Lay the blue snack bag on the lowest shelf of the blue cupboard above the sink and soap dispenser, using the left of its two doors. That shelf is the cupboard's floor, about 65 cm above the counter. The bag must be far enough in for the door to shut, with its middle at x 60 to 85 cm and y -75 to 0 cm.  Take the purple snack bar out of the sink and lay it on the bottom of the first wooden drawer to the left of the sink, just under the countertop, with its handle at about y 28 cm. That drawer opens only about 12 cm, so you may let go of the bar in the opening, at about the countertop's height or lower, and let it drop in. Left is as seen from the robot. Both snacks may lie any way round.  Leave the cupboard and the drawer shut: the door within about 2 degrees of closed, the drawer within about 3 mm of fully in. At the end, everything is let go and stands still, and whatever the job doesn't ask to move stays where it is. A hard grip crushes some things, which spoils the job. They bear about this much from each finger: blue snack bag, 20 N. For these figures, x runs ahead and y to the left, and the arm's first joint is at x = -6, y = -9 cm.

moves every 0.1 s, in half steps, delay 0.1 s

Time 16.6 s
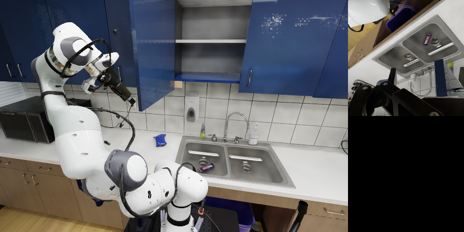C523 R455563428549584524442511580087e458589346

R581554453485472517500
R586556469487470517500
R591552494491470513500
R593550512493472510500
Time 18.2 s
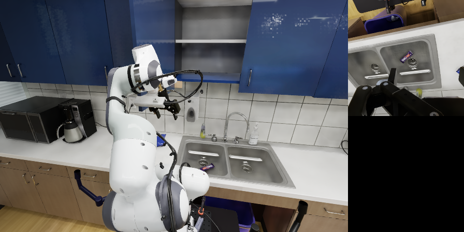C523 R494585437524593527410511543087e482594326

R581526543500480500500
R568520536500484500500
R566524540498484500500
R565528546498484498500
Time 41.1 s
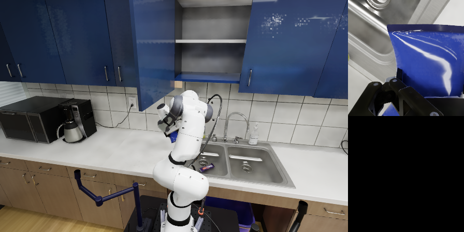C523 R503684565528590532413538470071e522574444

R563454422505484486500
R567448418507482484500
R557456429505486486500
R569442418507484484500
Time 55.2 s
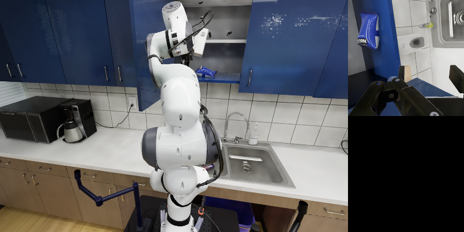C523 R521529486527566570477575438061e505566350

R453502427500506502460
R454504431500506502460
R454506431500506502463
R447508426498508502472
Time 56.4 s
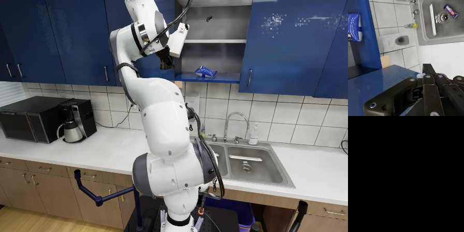C523 R499528455531568567472573438000e501574338

R447506445498508502500
R443504446500508502500
R437504446500510502500
R427506443500510504500
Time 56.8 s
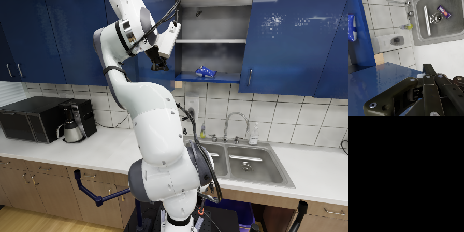C523 R491528446533569565470573438000e498576336

R439506454500510502500
R434504460500512502500
R428506461500514502500
R416506461500516502500
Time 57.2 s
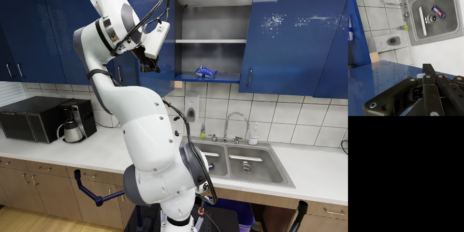C523 R483529438535569563467572439000e494577336

R430504472500512500500
R421502485502514500500
R414502497502518500500
R402504502502520500500
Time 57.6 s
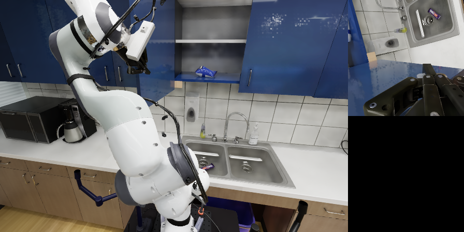C523 R474529432539568562465573441000e489578337

R419502507500516500500
R419502521500518500500
R416502531502520500500
R403502538502522500500
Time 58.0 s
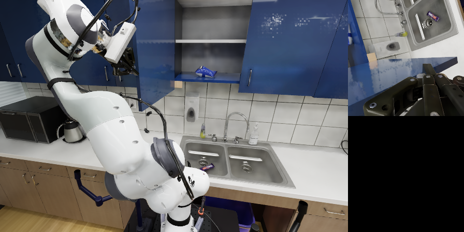C523 R461530430546567559460575446000e480577342

R420502537502518500500
R430500558502520500500
R441500574502520502500
R447502585502520502500
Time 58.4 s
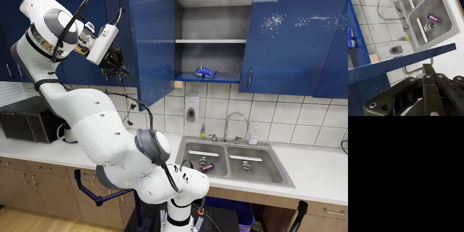C523 R450530434553564555457577452000e471575350

R480502591502514502500
R514502591500508502500
R541500589
R534502570
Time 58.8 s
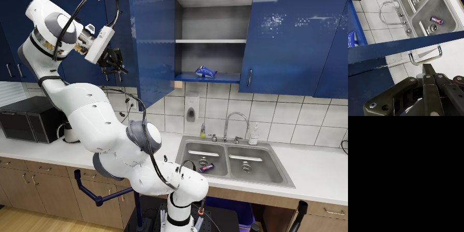C523 R449530445557564551453577456000e466573358

R553504551
R568506536
R565506524
R573508511500494496500
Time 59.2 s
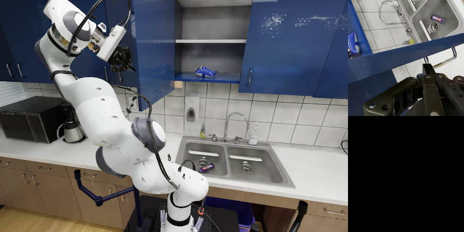C523 R455530451556565551451576457000e468571358

R584510501500494494500
R580510497500496494500
R589512492502496492500
R593512492502496492500
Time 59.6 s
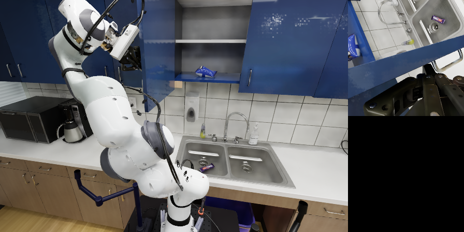C523 R467529451553567552450574455000e475571352

R599512490503494490500
R605514491502494492500
R609514493502494492500
R609514495502494492500
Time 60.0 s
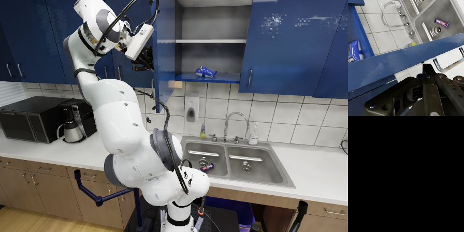C523 R480529448552567554452575454000e480574346

R584514499501494492500
R582514503501494492500
R584514505502492492500
R592512506502492492500
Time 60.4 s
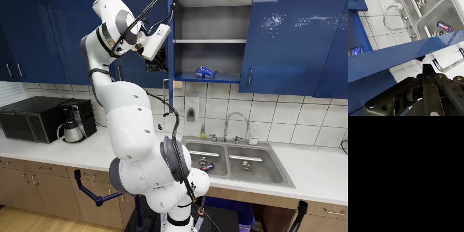C523 R493529447551567555453574453000e485576341

R576512505502494492500
R580512509502494492500
R583512513502492492500
R591512516502492492500
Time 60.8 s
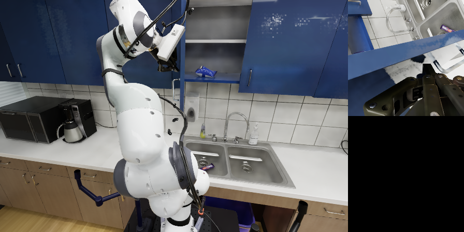C523 R504529447550566556454575452000e488577338

R575512513500492494500
R577512517500492494500
R579510521502492494500
R587508525502490492500
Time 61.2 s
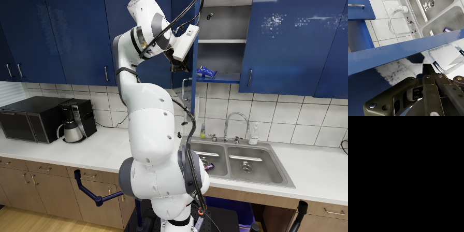C523 R516530449549567557455575451000e492577336

R569508522502492492500
R572508527502492494500
R574508531502490494500
R582506537502490494500
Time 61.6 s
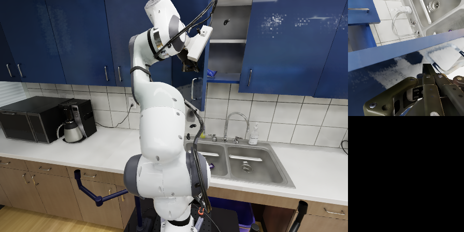C523 R529530452547566558456575450000e496577336

R566506534500492494500
R570506540500492494500
R571504547500490494500
R579502553500490494500
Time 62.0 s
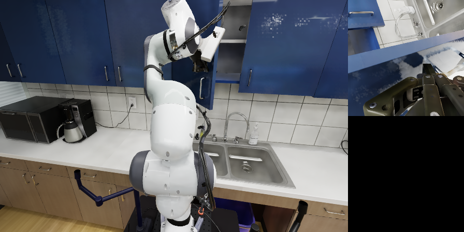C523 R541530455546566560458575449000e500576337

R563502546500492494500
R565502550500492494500
R567500554500492494500
R572498559502490494500
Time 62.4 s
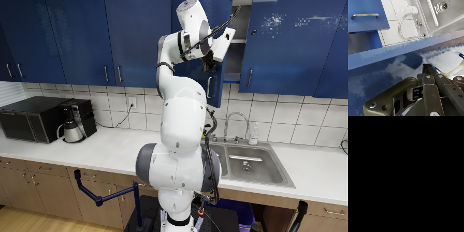C523 R551531461545566560459575448000e503573339

R561496550502492494500
R563496554502490496500
R562492560500490496500
R568490566502490496500
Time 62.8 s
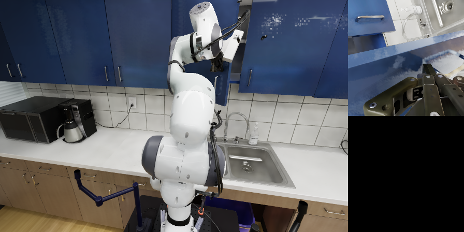C523 R561532468543566562461575447000e507570343

R556490558502492494500
R558490562502492494500
R558488566500492494500
R564486572502492496500
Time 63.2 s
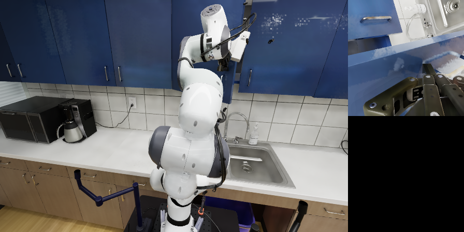C523 R570532476542566563462575446000e510567348

R552486561502492496500
R554488570502492496500
R551488575502490496500
R553486581502490498500
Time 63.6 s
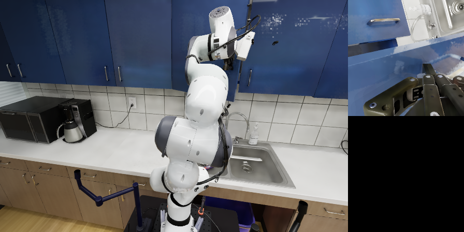C523 R578532484541566563464575445000e514563355

R544486569504490498500
R543486575504490498500
R543486581504490498500
R547486587504490498500
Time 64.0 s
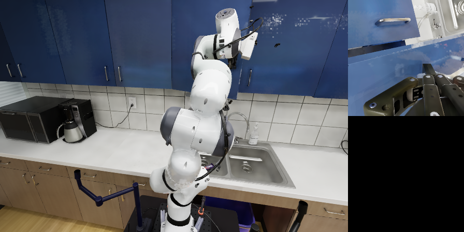C523 R585533494540566564466575444000e517560364

R538486573504490498500
R537486578504492498500
R537486582504492498500
R539484585504490498500
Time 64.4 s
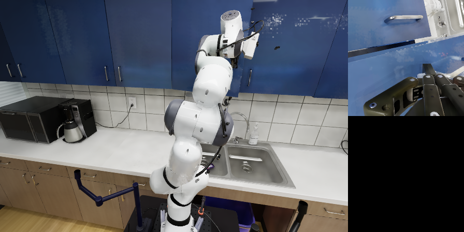C523 R591533504538566565467575443000e519557373

R540484591504490498500
R538484591504492498500
R535484584504494496500
R528484564504496496500
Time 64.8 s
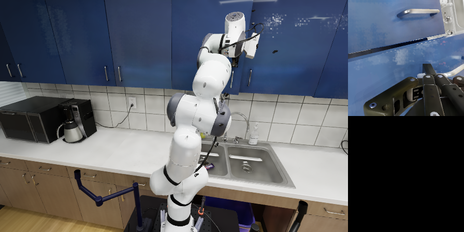C523 R595533516534566567468575442000e521555385

R525484554504496494500
R521482543504496496500
R522484535504496496500
R520486529
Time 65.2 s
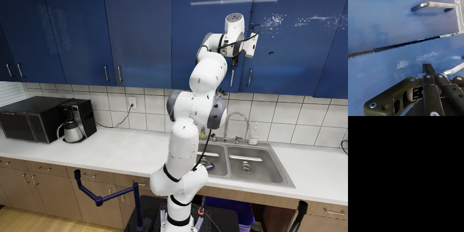C523 R597533524534566567470575441000e520555395

R518488525
R517490523
R517490521
R517492519502496500500
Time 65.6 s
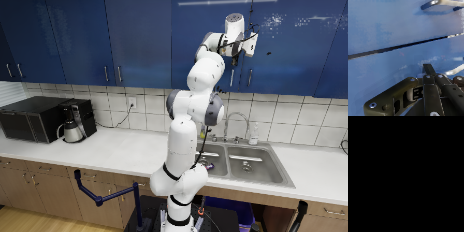C523 R598532528534565567471576442000e519555400

R515492517
R515494513
R515494513
R515494513504500496500
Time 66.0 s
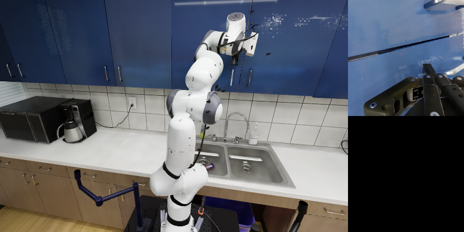C523 R599532529533567567471575440000e519555403

R515494513506500496500
R515494513506500496500
R515494513506500496500
R515494513506500496500
R515494513506500496500
R505498488506500496540
R492502461506500496540
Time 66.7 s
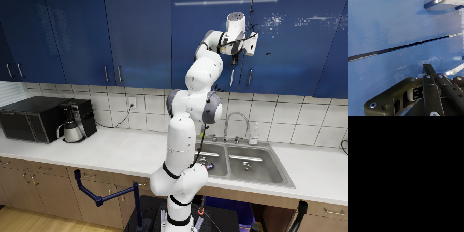C523 R599532529533567567471574440001e519555403

R476512442506500498539
R454526429506498502530
R441536418506496504522
R448532433506494504513
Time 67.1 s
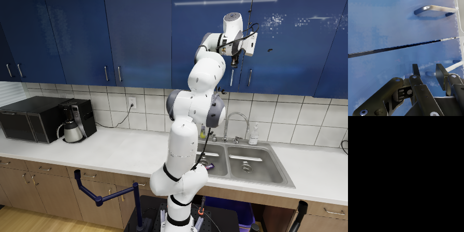C523 R597533523537567564471574439034e520555395

R439546446504496502500
R435560458500498500500
R426572465498500500500
R440560474
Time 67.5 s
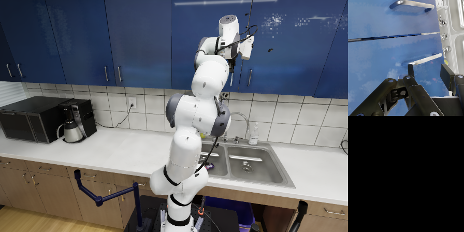C523 R589538515537569563471573437043e520555382

R441562478498502498500
R443566480498504498500
R435574484496504496500
R447560487
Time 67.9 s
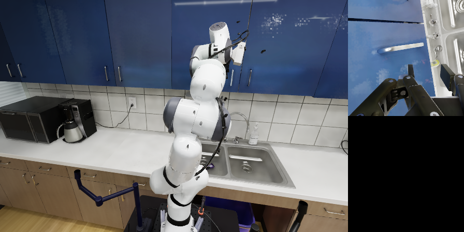C523 R581547514538571559471570434043e518556376

R445562486496504498500
R445564483496504498500
R439572482494506496500
R449560481496504496500
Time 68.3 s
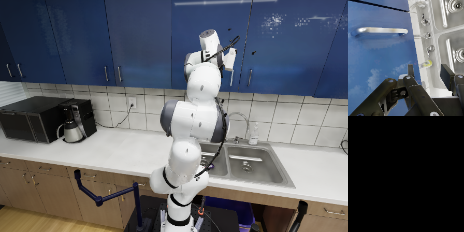C523 R573556514540573555471567432043e516557372

R447562479496504498500
R445566479494506498500
R439574476494506496500
R451560477494506498500
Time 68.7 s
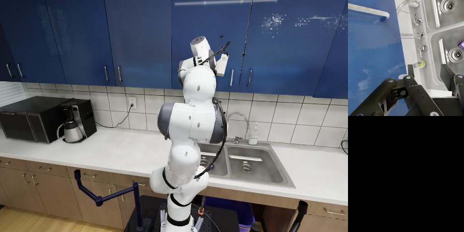C523 R564565514543575551471564429043e514557370

R449564475494506498500
R450566473496506498500
R444574472494506496500
R454560473496504496500
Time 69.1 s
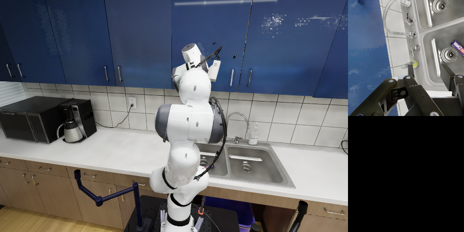C523 R556574514545576547470562427043e512557369

R452562473496504496500
R452564471498506496500
R446572471496506496500
R456560471498506496500
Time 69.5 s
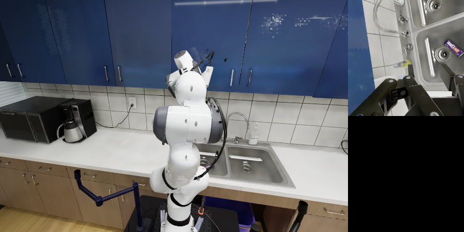C523 R549581514546577544471560426043e511557368

R456562471498506496500
R454564471500506496500
R448572471498504496500
R460560471
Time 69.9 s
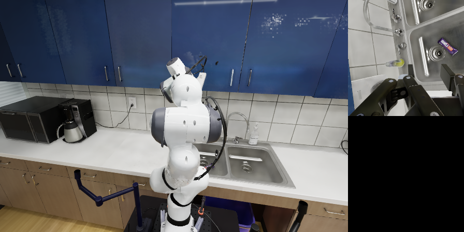C523 R540592513549578540470558424043e509558367

R458560471500504496500
R456564473502504496500
R448570473502504494500
R459558475504502494500
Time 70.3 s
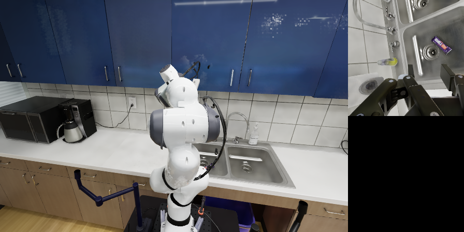C523 R532601511550578538470557423043e508558367

R457560475504502496500
R455562477506502496500
R449570477506502496500
R459558479506500496500
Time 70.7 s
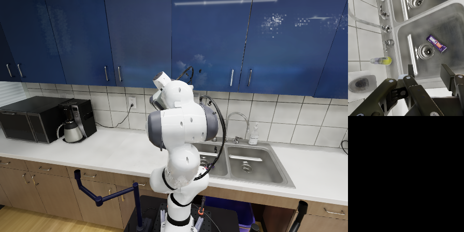C523 R524610509553577536470557423043e506558366

R457560479506500496500
R455564481506500496500
R447572481506500496500
R457560483506500498500
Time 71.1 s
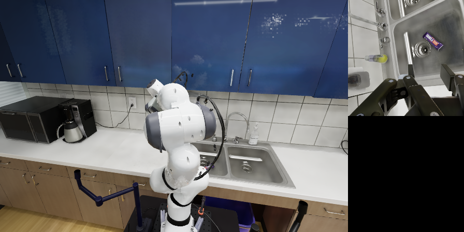C523 R517618508555575536471558424043e505558366

R455564485506500498500
R455568485506500498500
R447576485506500496500
R459566487506500498500
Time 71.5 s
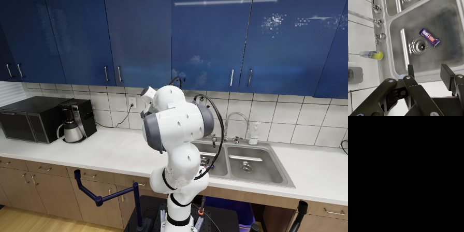C523 R509627506556574537472559424043e504558367

R457568487506500498500
R455570489506500498500
R449576487506500498500
R459564487506500498500
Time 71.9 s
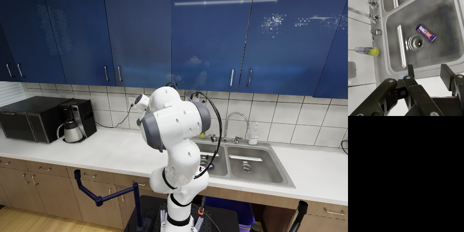C523 R502636504557572538473561425043e502557369

R457568487506500498500
R455570487506500498500
R449578487506500498500
R459566487
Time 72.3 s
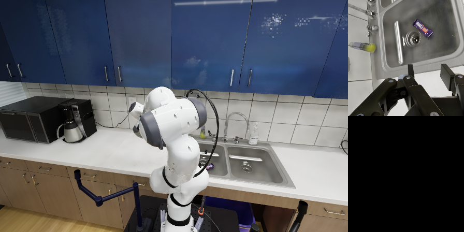C523 R494644502559571540475563426043e500556373

R459568487504500498500
R457570489
R449578487504500498500
R461566490
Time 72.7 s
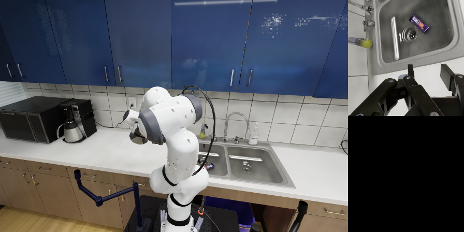C523 R486653501560569541476564427043e498555379

R459568489504500498500
R457568489
R449574489504502498500
R460560491
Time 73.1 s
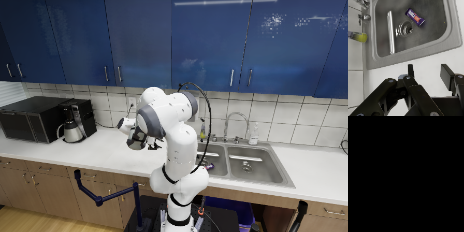C523 R478663499560568543478566428043e496555387

R460562491504502498500
R458566493504502496500
R450574491504502496500
R461562490
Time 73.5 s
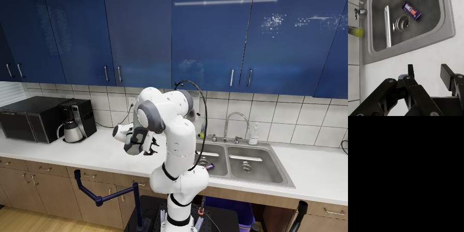C523 R471672498561566545480568429043e493555396

R457568489502502498500
R455570489504502498500
R449576487
R459564487504502500500
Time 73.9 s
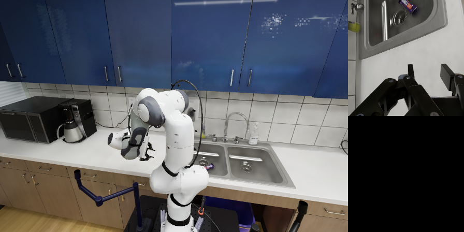C523 R464681496561564547481569430043e491557409

R457568487504502500500
R457570487506500498500
R451576485506500498500
R461564486
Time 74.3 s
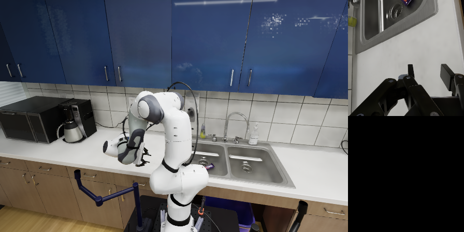C523 R457690495561562549482572432043e488561421

R459568485504500500500
R459572487506498500500
R453578485508496501500
R465566486506498500500
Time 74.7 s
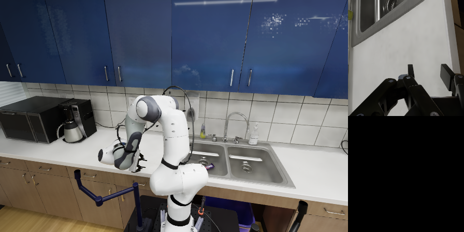C523 R449699493560560553484574434043e483568431

R465568484508498501500
R463570486510498501500
R457576485510496501500
R467564486508498501500
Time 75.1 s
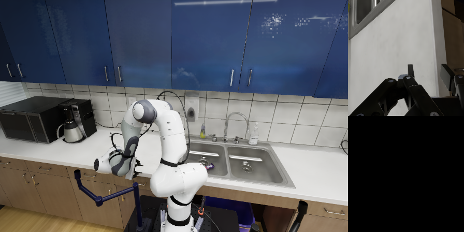C523 R442709490558558557485577437043e476575438

R465568486508496501500
R463570486510496501500
R459576485512494501500
R469564486510496501500
